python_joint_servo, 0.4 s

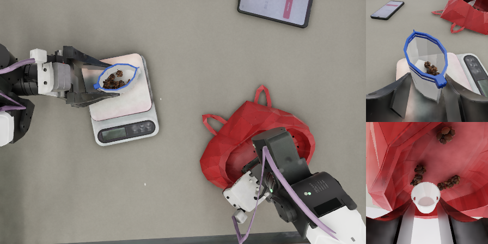R joints 23 85 44 -44 13 -109, 257 -271 36, 13 -17 -98, 75 66 -1, 34. L joints -8 129 57 60 79 12, 396 86 57, 6 -100 -3, -100 -6 0, 49. Camera 302 0 706, 2 -9 -100, 2 -100 9
right.servo_j([0.397, 1.481, 0.762, -0.775, 0.220, -1.901])
right.gripper.move(0.034)
left.servo_j([-0.131, 2.243, 0.987, 1.054, 1.379, 0.209])
left.gripper.move(0.049)

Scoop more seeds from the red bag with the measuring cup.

right.servo_j([0.407, 1.472, 0.751, -0.792, 0.185, -1.865])
right.gripper.move(0.024)
left.gripper.move(0.045)
